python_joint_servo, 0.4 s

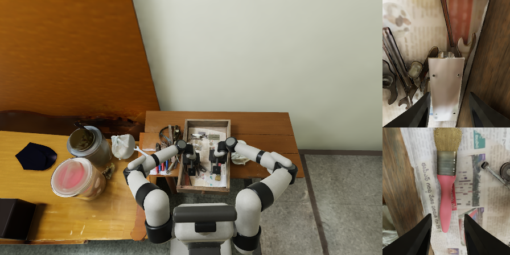R joints -53 44 -71 -100 -40 -29 -73, 381 -118 93, -4 -10 -99, 18 98 -11, 34. L joints -47 28 -67 -89 -51 -35 -77, 395 59 50, -1 16 -99, -2 99 16, 41. Camera -106 23 1278, 53 1 -85, -2 -100 -3
right.servo_j([-0.931, 0.776, -1.232, -1.738, -0.707, -0.505, -1.268])
right.gripper.move(0.034)
left.servo_j([-0.814, 0.495, -1.177, -1.545, -0.883, -0.604, -1.343])
left.gripper.move(0.041)

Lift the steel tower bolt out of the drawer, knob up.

right.servo_j([-0.915, 0.766, -1.233, -1.717, -0.739, -0.502, -1.243])
left.servo_j([-0.813, 0.494, -1.176, -1.544, -0.884, -0.604, -1.342])
